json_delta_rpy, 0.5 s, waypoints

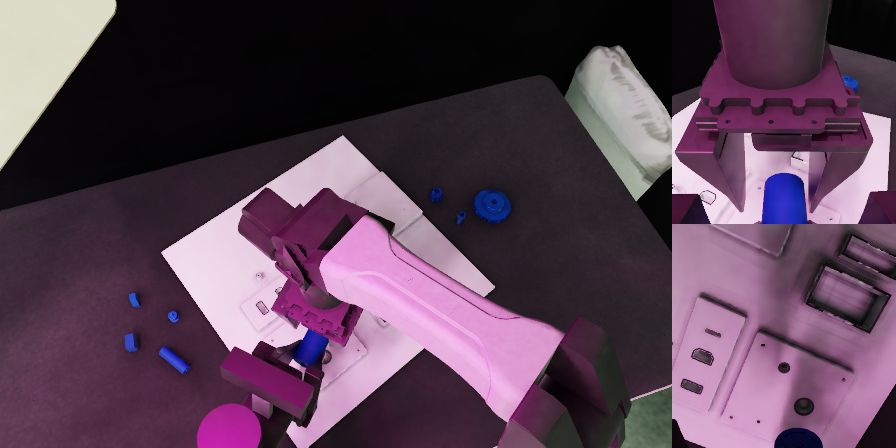R 331 -24 98, 8 -8 -99, -71 -70 -1, 51. L 308 -8 92, 69 -68 -26, -70 -72 0, 29. Camera 144 8 757, 45 -15 -88, -31 -95 0

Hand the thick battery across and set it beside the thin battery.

{"right": {"position": {"x": -1.4, "y": -1.3, "z": 42.7}, "rotation": {"roll": 1.1, "pitch": -1.9, "yaw": 0.6}, "grip": 0.68}, "left": {"position": {"x": 1.1, "y": -0.1, "z": 2.1}, "rotation": {"roll": -0.2, "pitch": -0.3, "yaw": 0.2}, "grip": 0.00}}
